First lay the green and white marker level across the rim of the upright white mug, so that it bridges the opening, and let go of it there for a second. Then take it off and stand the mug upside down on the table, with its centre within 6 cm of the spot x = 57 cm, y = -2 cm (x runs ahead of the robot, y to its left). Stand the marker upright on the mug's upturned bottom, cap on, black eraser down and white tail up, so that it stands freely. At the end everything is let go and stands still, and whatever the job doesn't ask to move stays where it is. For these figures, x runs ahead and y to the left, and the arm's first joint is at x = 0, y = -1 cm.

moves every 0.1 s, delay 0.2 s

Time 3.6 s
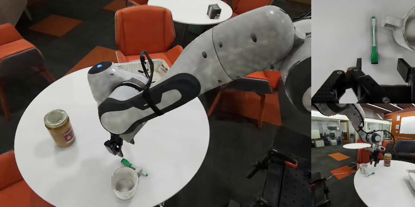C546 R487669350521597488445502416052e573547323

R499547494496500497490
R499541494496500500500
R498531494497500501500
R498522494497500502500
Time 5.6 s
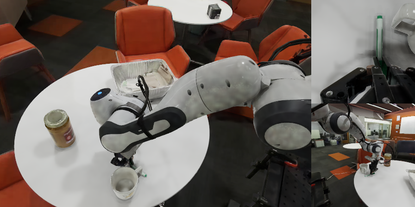C546 R490691348526595483444500417011e572568323

hold
R503495502
R504489505
R506476508500501500490
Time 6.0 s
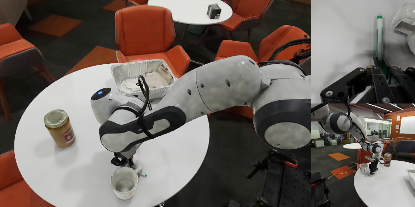C546 R490691348526595483445500417011e572568324

R508463509500502499490
R509445507500504499490
R509432504500506498490
R508428495500508498490
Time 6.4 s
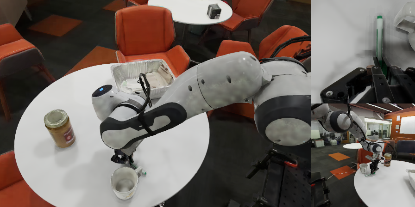C546 R489687350524595482444499417011e572563324

R509429487500509497490
R508441473500510496490
R507453462500511495490
R508468466501509495490
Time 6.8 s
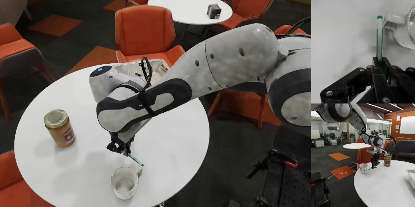C546 R486669349521596480439497421011e573551324

R507478466501508495490
R506485469502507495490
R504487472502507496490
R503487475502506497490
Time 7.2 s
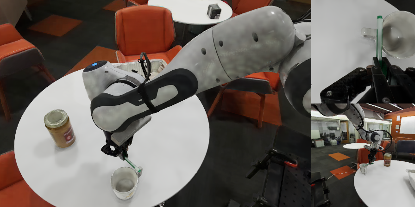C546 R485664339521595478434497425011e573544321

R503487482502505497490
R503487486502505498490
R503488489502505498490
R504488490502505498490
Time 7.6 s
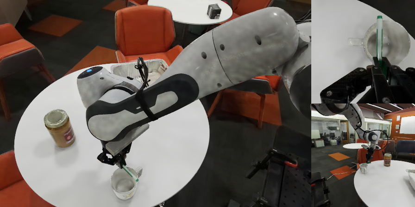C546 R484663332521595477431498427011e573543319

R503488490502504498490
R503488490502504498490
R503488489502504498490
R503488490502504498490
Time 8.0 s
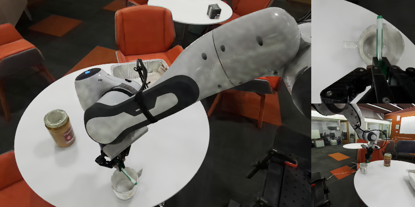C546 R483663330521595477430498428011e572543318

R504489493502504498490
R504489496502503498490
R505489498502503499490
R505489499502503499490
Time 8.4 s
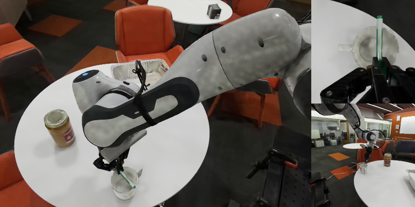C546 R483663327521595476429498429011e572543317

R505489499502503499490
R506489499502503498490
R505490499502502498490
R505493500
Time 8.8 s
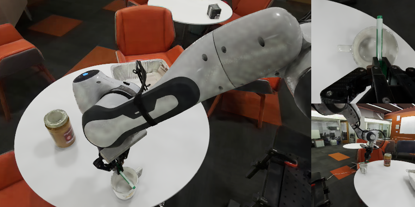C546 R483661327521595476428498431011e573541317

R504496501
R504500502
R502502503
R501502503
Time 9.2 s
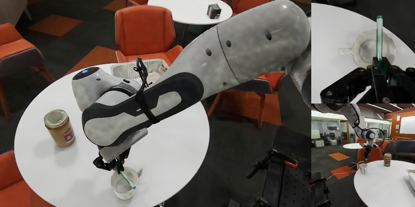C546 R484659327521595477427500431011e573539316

R500502502
hold
hold
hold
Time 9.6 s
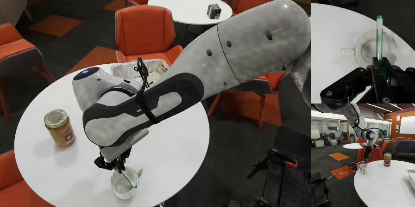C546 R484660327522595477427500431011e573540316

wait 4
R498501501
R498501501
R498507500
R498513500
R499519499
R498521499
R496520500
R494515501
R493513502
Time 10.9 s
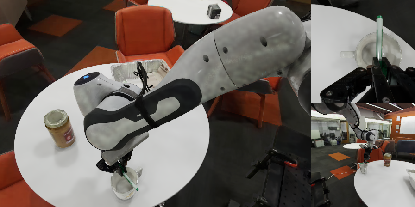C546 R486665326524594477428501431011e572542316

R493512502501500503490
R493512502501500503490
R493510502501500503490
R493510502
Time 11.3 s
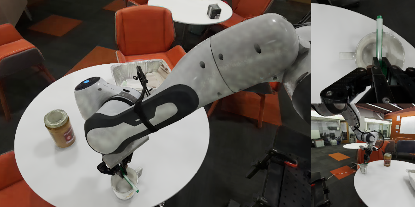C546 R486667326524594477427501431011e572544316

R493510502
R493508501
R494507501
R494507501
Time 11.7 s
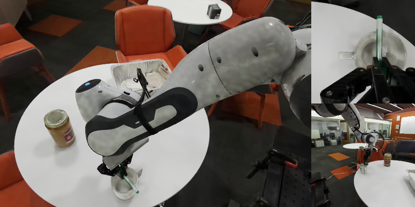C546 R486668326524594477427501431011e572545316

R494507501
R494507501
R494507501
R495507501
R496506501
R497506501500499501522
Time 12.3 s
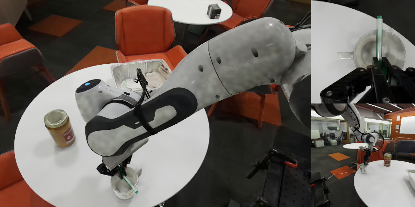C546 R485668326523595477427501431011e571545316

R498506501500499501522
R498506501500499501522
R500502501500499500512
R500496500
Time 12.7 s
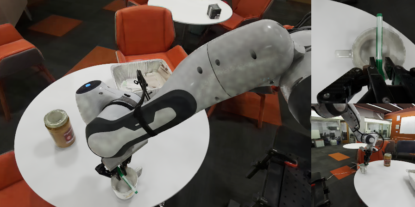C546 R484672326521595478427500431033e571546316

R500491500
R500491499
R503493499
R505494498
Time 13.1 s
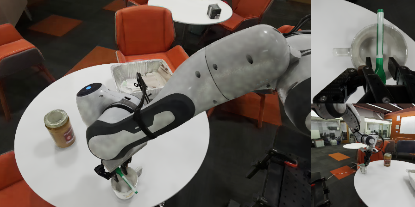C546 R483671327521595478428500431034e571548316

R506495498
R505495499
R504496499
R503497499
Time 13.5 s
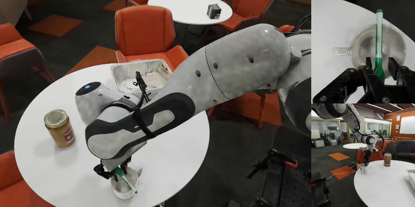C546 R483670327522595478428500431034e571547316

R503499499
R503500499
R503501500
R502501500
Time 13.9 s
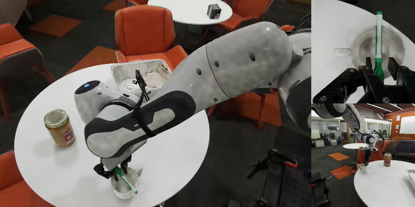C546 R484670327522595478428500431034e571547316

hold
hold
hold
hold
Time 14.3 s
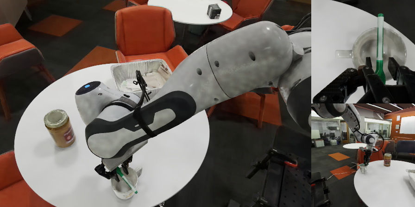C546 R484670326522595478428501430034e571546316

hold
hold
hold
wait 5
R500498499
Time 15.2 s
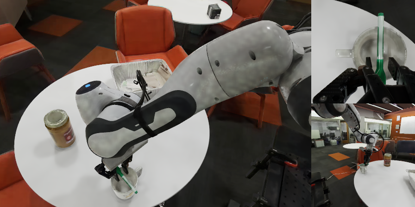C546 R484670327522595478428500431034e571546316

R500496499
R500496499500500500465
R500497499500500500465
R500498499500500500470
R501498499500500500480
R500499499500500500488
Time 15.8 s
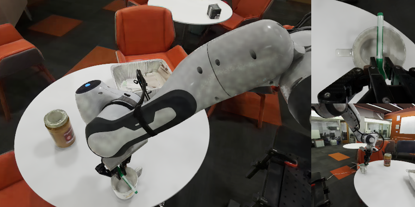C546 R484669327522595478428500431012e571546316

R500499499500500500488
R500499500500500500488
hold
hold
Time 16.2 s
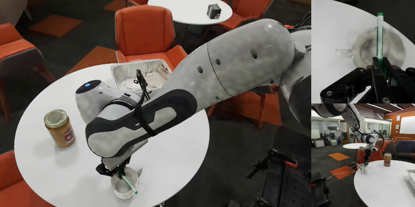C546 R484669327522595478428500431012e572544316

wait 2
R501491503500503500490
R502482505500506500490
R506476513500511500490
R509473519500516500490
R514479528499522500490
R518486533498527500490
R521493537498529500490
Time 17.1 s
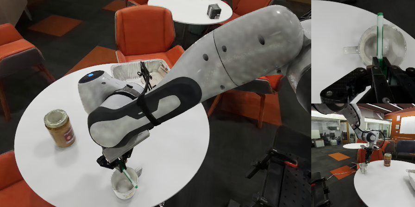C546 R486662334518595476419501441012e574539320

R522497539498530500490
R521498539499531500490
R520497538499531500490
R518498536499530500490
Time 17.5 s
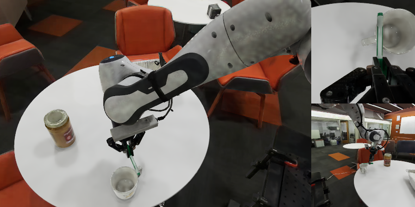C546 R492661345512595472408501462012e578534324

R517500535499530500490
R513510529499526500490
R510520524499522501490
R504533514499516501490
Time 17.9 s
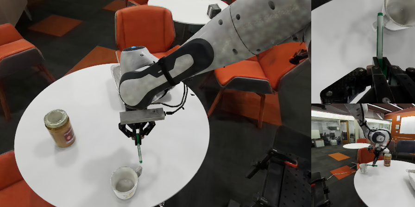C546 R498662357505595470401501488012e581531328

R499543507499511501490
R494543503499507501490
R491549501499505501490
R488551501499504501490
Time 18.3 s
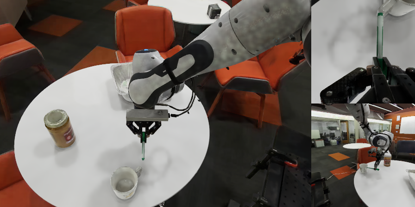C546 R503672361502595470400501499012e581534331

R485541502499504502490
R483539502498503502490
R482537502498503502490
R482532502498503502490
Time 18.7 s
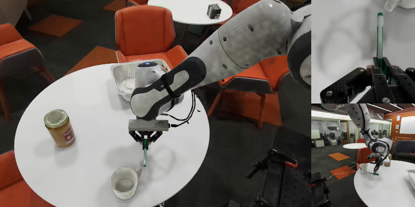C546 R504682361502595470400502500012e579541332

R482528502498503503490
R483521502499503503490
R484514502499502503490
R485510502498502502490
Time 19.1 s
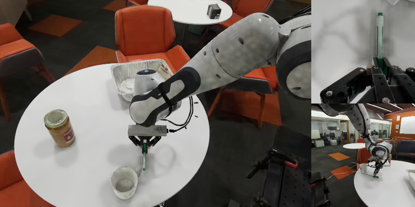C546 R503688361502595470400502500012e578545333

R485507501498502502490
R486507501498502502490
R488508500498502502490
R489507500498502502534
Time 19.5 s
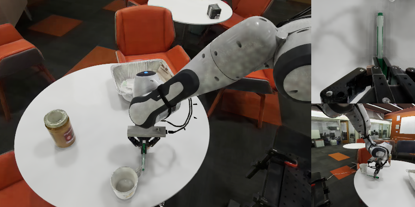C546 R502688361501596471400502501012e578547333

R490504501499501501534
R491500502499500501533
R493497502500499501523
R497498501500499500513
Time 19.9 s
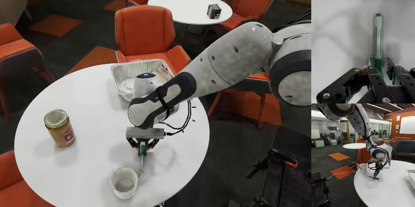C546 R500691361500595469400501503038e577550333

R500498501
R502498500
R502498500
R503499500
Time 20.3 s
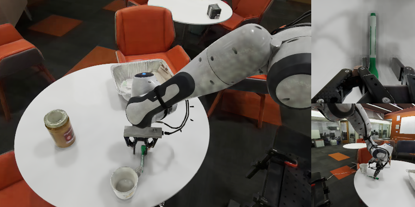C546 R499691361499595468400500503046e577551333

R503499500
R503499501
R503499501
R502499500
R502484500
R501470499
R501456490
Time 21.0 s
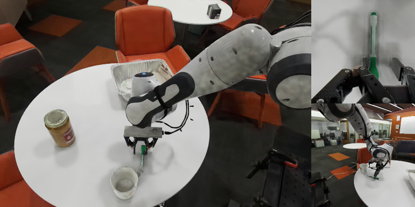C546 R499690362500595469400500502046e577549333

R503446481
R505444472
R508447466
R510462473
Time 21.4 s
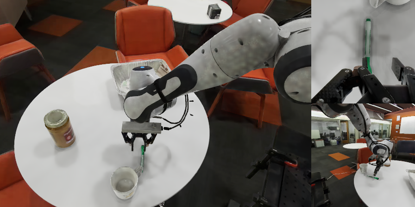C546 R496678358499595469400499500046e578542330

R512476482500503498500
R512488492500503499500
R511495497500503499500
R508497500501503499500
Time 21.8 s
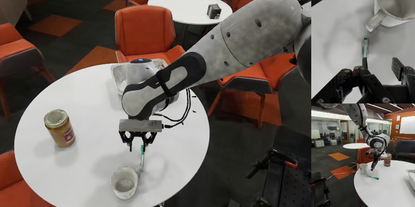C546 R497671353500595468400500500046e579535327

R505497499
R503496499
R501496500
R500497500
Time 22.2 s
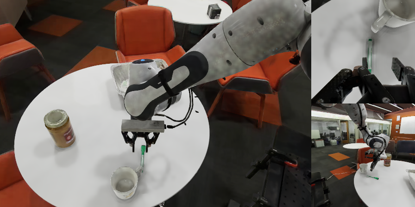C546 R499671353500595469400501501046e580533327

R499498499
R498500499
R498502499
R498502499
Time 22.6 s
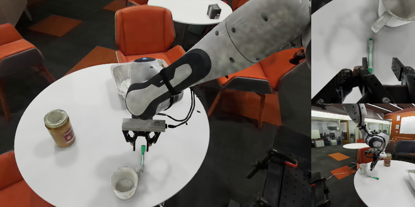C546 R500670353500595469400501503046e580532327

R498502499
R499502500
R499502501
R499502501
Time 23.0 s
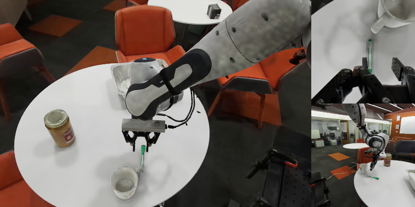C546 R499670352500595469400500502046e580531327

R499502502
R500502501501496503500
R500501500502492505500
R501500498503485508500
R504498497504480511500
R506495497505477513500
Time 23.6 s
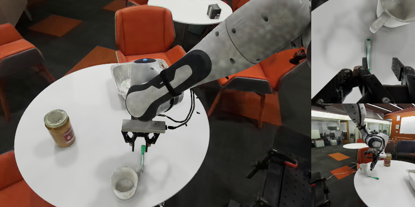C546 R498671352497596471400497498046e580531327

R509492497506475514500
R510490497506474514500
R511489496506473514500
R511489496506473514500
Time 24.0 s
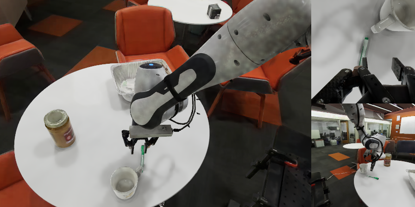C546 R497671351490596475404484477046e582529328

R511490496506473514500
R511490497507473514500
R511490497507473514500
R510490497507473514500
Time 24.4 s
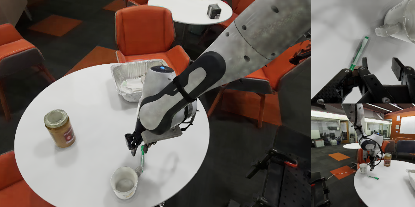C546 R498670349481596478418472451046e586525331

R510491497507473514500
R509491498507473514500
R509491499507473514500
R508492499507474514500
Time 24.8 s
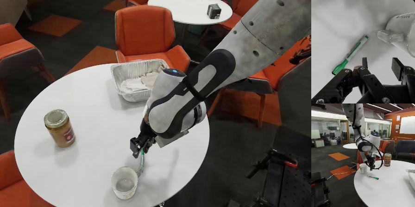C546 R499669348473594479434466433046e590524336

R507493499507474514500
R506495499507474515500
R505497499507474515500
R504499499507474516500
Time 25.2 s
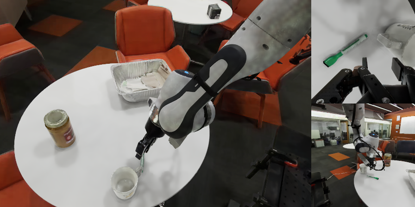C546 R501666346466591477458464417046e596524343

R503500499507474516500
R502500499507474516500
R501500500506475516500
R500500500506475516500
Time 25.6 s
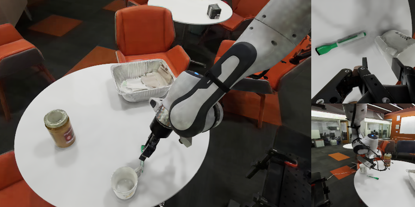C546 R502665344459588474485466407046e603526352

R500500500506475517500
R499500501507475517500
R499500501507476517500
R499500500506476517500
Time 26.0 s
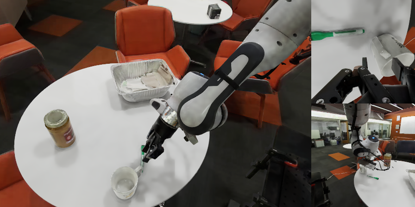C546 R503664342454583468517472405046e611532361

R499499500506476517500
R500499500506475517500
R501499500506475517500
R501499500505475516500
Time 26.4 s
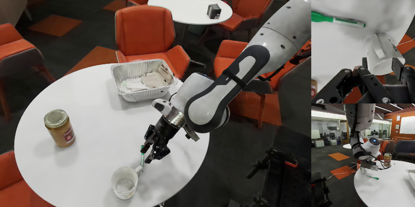C546 R503663341450578462542483411046e619538367

R501500501505476516500
R500500503504479514500
R498501505504481513500
R497502506502487509500
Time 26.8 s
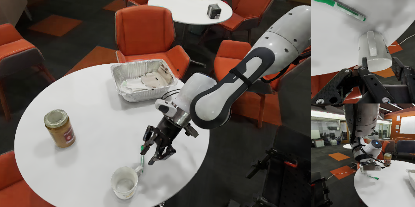C546 R505662339449574455560493420046e624543370

R496503507501492506500
R496504508501495503500
R497504508501497502500
R498503509501497502500
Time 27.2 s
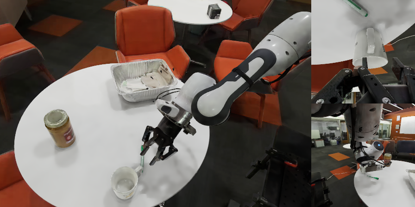C546 R504662338449571452567498426046e628547372

R498504509
R498504508
R499503506
R499502503
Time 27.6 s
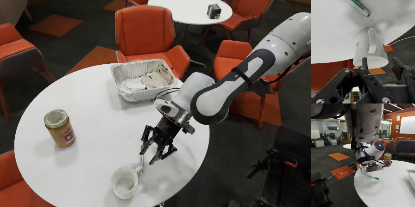C546 R504662339449571452569500428046e628548373

hold
hold
R500498499
R501498499
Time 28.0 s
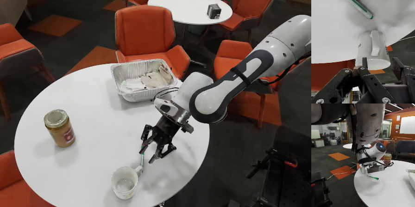C546 R504663340449571451569500428046e629550373

hold
R502500500
R502500500
R502500500
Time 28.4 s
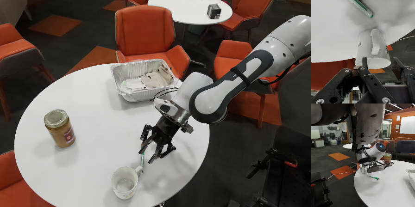C546 R503663340449570451569500428046e628551373

R502500500
R502500500
R500508499
R499515497
R496527495500499499500
R492537493
R486543491500498500500
R481545490
R479540490
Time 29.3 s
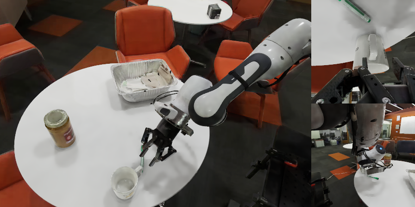C546 R503670338450571450570499429046e626555373

R479536490
R482528493
R485522496
R489516499
